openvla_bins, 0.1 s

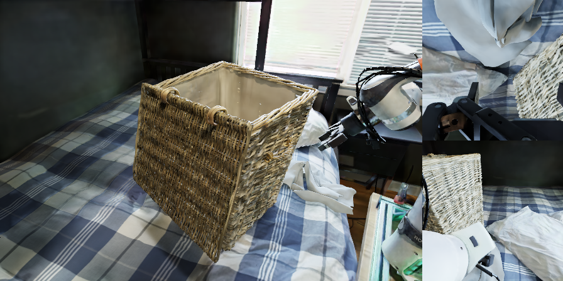R 429 16 957, -63 54 57, -40 40 -82, 86. Camera 734, 1 -85 -52

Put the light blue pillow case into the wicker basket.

129 130 129 128 127 128 255
